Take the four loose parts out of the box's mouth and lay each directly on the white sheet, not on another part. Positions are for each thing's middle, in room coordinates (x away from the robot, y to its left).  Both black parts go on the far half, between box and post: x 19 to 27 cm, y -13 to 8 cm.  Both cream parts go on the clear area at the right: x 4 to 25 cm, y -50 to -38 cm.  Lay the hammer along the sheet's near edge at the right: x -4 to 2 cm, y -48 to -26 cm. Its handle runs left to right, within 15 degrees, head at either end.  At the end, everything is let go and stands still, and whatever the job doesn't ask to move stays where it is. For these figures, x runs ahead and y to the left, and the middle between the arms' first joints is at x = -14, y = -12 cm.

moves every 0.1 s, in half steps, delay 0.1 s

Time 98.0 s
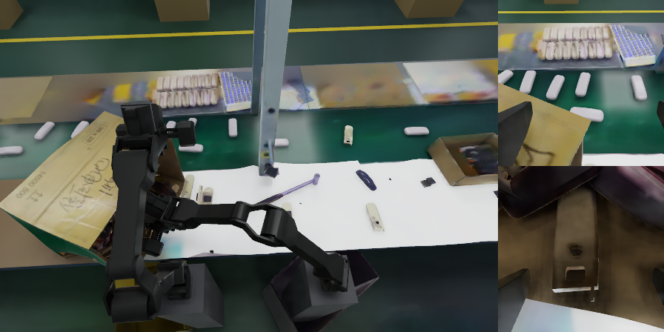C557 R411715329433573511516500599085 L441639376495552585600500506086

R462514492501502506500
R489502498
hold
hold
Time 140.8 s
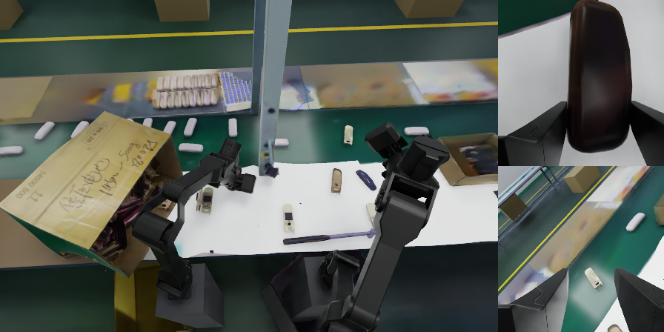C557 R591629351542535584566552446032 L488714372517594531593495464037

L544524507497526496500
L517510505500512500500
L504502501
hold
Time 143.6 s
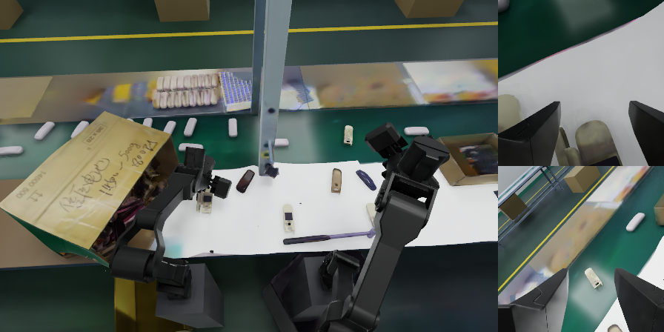C557 R591629351542535584566552446032 L457706370511580559595509470046

L375504446535476518500
L386510438532476523500
L402514437528476524500
L419516440524478522500
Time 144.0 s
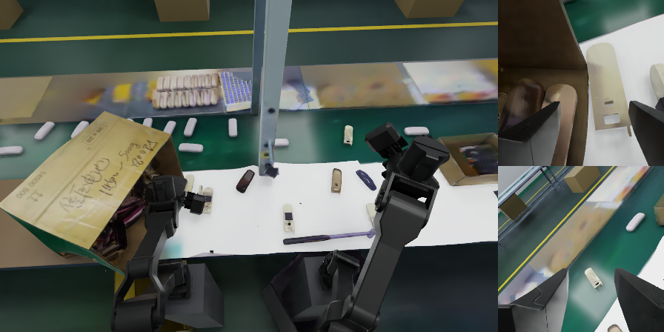C557 R591629351542535584566552446032 L435708358490564576595528489046

L439516447517482519500
L457512459513486516500
L476508476508492509500
L490504491503496504500
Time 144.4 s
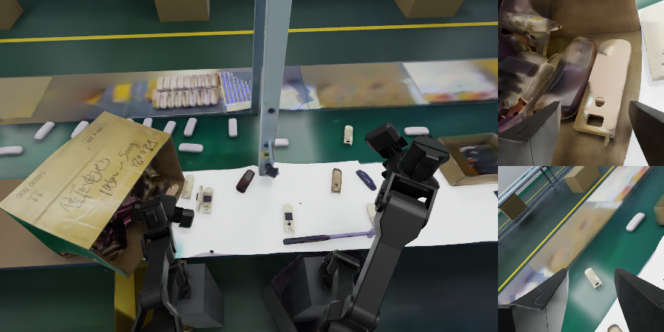C557 R591629351542535584566552446032 L425710350475554580592539502046

hold
hold
hold
hold
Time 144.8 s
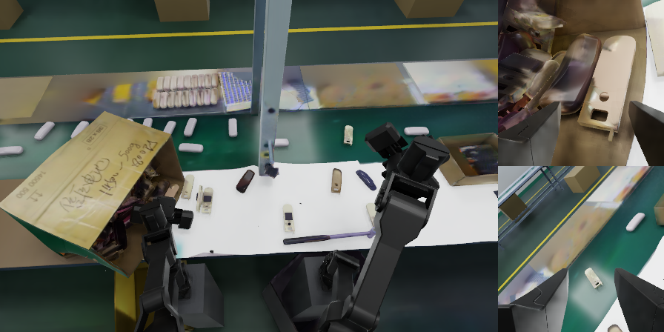C557 R591629351542535584566552446032 L425710350475554580592540502046

hold
L500504502496504499500
L501514506481510493500
L504524510467520485500
L504530512460526476500
L504530510463526470500
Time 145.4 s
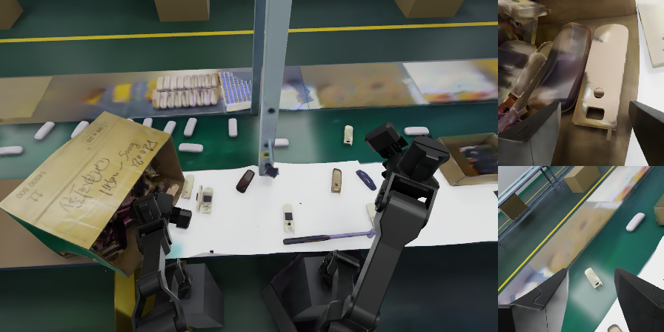C557 R591629351542535584566552446032 L425713351486567573594532489046

L504520510473524470500
L501512504484514478500
L500504502494506491500
hold
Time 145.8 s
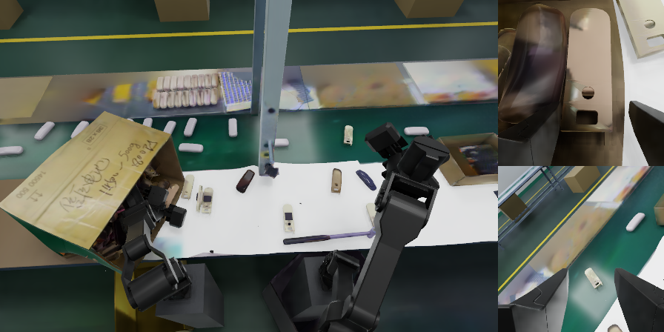C557 R591629351542535584566552446032 L426716352508579561596512473046

hold
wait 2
L500498500500500500494
L500500500500500500494
L500500500500500500488
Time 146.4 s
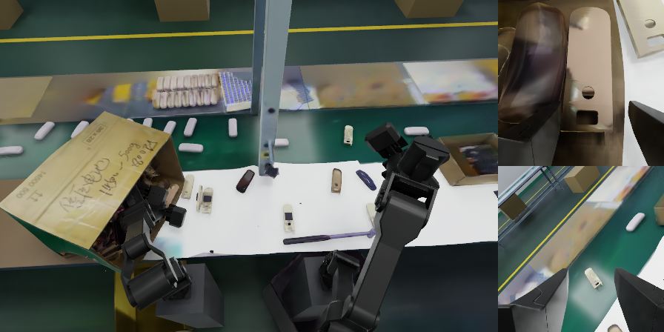C557 R591629351542535584566552446032 L426717352508579561596511473040

L500500500500500500488
L500500500500500500488
L500500500500500500488
L500500500500500500488
